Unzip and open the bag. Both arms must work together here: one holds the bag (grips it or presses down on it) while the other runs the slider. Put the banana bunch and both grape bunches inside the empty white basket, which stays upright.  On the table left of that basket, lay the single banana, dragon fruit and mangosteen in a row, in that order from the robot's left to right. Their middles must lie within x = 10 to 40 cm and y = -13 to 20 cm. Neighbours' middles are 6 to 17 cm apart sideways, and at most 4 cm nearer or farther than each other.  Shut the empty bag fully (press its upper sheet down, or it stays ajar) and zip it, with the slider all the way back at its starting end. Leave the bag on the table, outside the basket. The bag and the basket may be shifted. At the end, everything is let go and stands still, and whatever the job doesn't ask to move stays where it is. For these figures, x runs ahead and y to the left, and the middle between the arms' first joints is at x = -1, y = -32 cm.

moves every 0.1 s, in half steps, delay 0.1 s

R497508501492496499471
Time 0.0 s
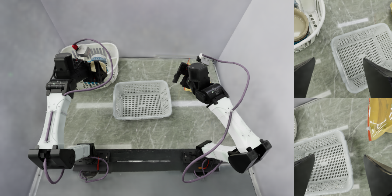C559 R551659372497550587594532485087 L444654376540544580592476468088

R492516503485494495471
R487528505475488493479
R482528510468484492500
R483526508464480492500
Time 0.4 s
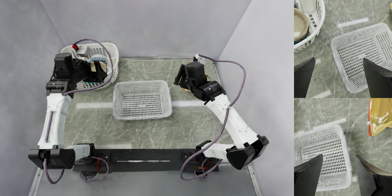C559 R549664372495558581595528486058 L444654376540544580592476468088

R480526504460478491500
R478532501458476490500
R479536497457474489500
R483538494455474488500
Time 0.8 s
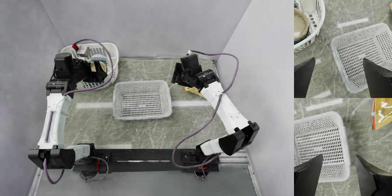C559 R546669375492573567597521489058 L444654376540544580592476468088

R483538494455474488500
R484536493455474488500
R484536491453474487500
R490536489452474489500
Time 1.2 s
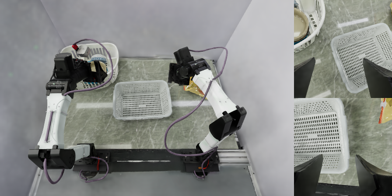C559 R542677377490588545599513497058 L444654376540544580592476468088

R493534486452474489500
R497548483455480488500
R498554479459484488500
R500554480466490489500
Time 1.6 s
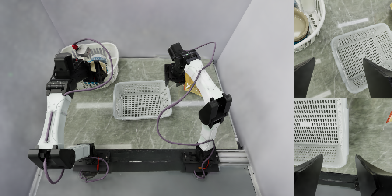C559 R539685378491597524600508503058 L444654376540544580592476468088

R501534483477492492500
R500522489485494495500
R501514492491496496500
R502516495491496496500
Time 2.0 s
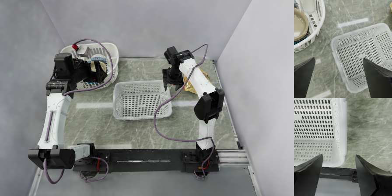C559 R540691377495599514600505504058 L444654376540544580592476468088

R502520495489496495500
R502522495489496495500
R502520495489496495500
R503516493491498496500
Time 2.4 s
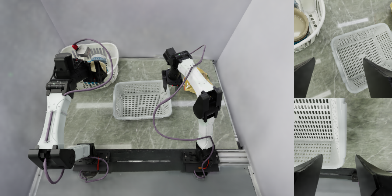C559 R540695377496599510600503504058 L444654376540544580592476468088

R503516493491498496500
R504512491491498496500
R504510491493498497500
R504506491493498497500
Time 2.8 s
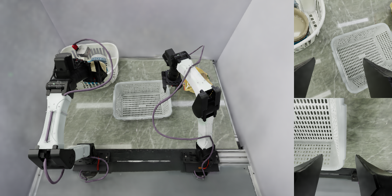C559 R540697377497600509600502504058 L444654376540544580592476468088

R504502491495498498500
R504502491495498498500
R504502491495498498500
R504502491495498498500
R502502495
hold
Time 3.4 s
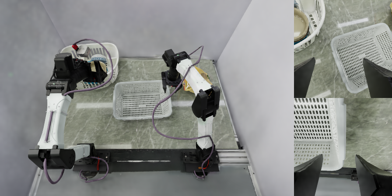C559 R540698376498600507600502505058 L444654376540544580592476468088

hold
R499494502
R498494504
R498494504
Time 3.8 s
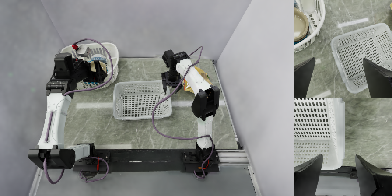C559 R540698376499600505600501505058 L444654376540544580592476468088

R498494504
R498496504
hold
hold
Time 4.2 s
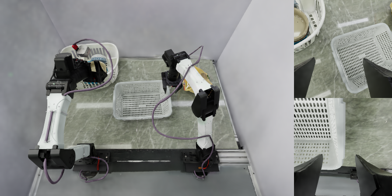C559 R540697376498600506600501505058 L444654376540544580592476468088

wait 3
R499520497496500498500
R499542497493500497500
R499540497493500497500
R500554496491500496500
R498556499493500497500
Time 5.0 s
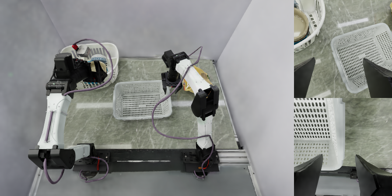C559 R540700376499600504600501505058 L444654376540544580592476468088

R498554499
R497546501
R497540503
R497536503
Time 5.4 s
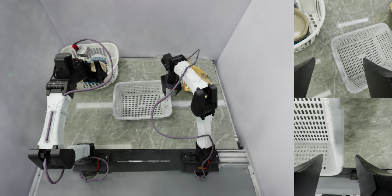C559 R540705376500600501600499505058 L444654376540544580592476468088

R497536501
R498538499
R497534501
R497534501
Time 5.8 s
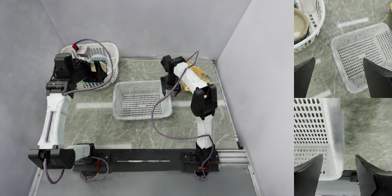C559 R540708376501600501600499505058 L444654376540544580592476468088

R497528501
R498524499
R498516499
R498514499
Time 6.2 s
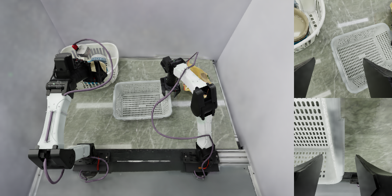C559 R540711376500600502600500505058 L444654376540544580592476468088

R499512497
R499508497
R498504499
hold
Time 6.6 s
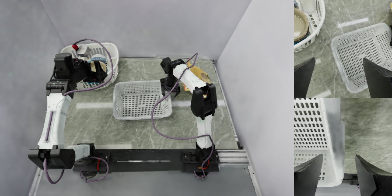C559 R540712376500600502600499505058 L444654376540544580592476468088

hold
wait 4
R500498500500500500492
R500498500500500500492
R500498500500500500484
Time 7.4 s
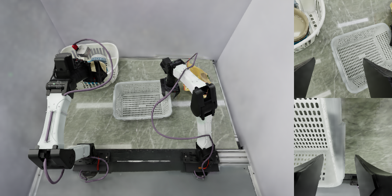C559 R540713376500600502600500505051 L444654376540544580592476468088

R500498500500500500484
R500498500500500500484
R500498500500500500484
R500498500500500500484
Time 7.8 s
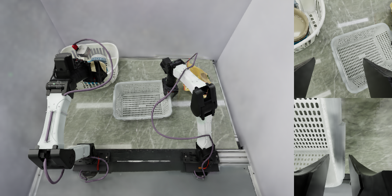C559 R540713376500600502600500505030 L444654376540544580592476468088

R500498500500500500484
R500498500500500500485
R502498501500502500487
R504498502500502500488
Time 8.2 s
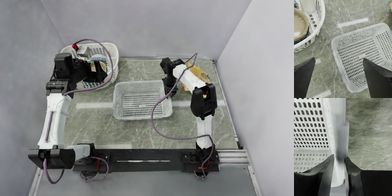C559 R540712376500600501600500506018 L444654376540544580592476468088

R504498502500502500492
R501498503500500500492
R501498503500500500492
hold
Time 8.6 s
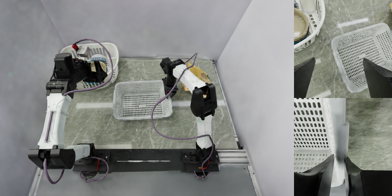C559 R540712376500600501600500506018 L444654376540544580592476468088

hold
hold
R511500481 L500500500500500500460
R521500459 L500500500500500500460
R536500431 L500500500500500500462
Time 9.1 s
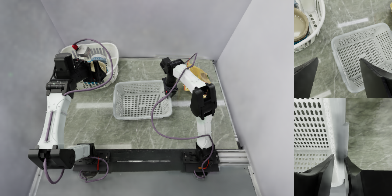C559 R540712375499600502600501506018 L444654376540544580592476468049

R548498410 L500500500500500500489
R543498419 L500500500500500500493
R546498422
R546496422
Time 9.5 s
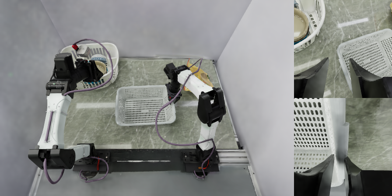C559 R544712365499600501600501505018 L444654376540544580592476468039

R546496428
R557496427
R565496433
R562498440
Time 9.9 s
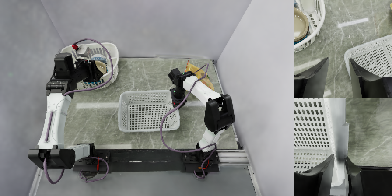C559 R551712353499600501600501503018 L444654376540544580592476468039

R573496450503494497490 L521506503
R582498460503492497490 L540514505497500497500
R579502466502492496490 L546516505
R581502475502490496490 L559520511499498493500
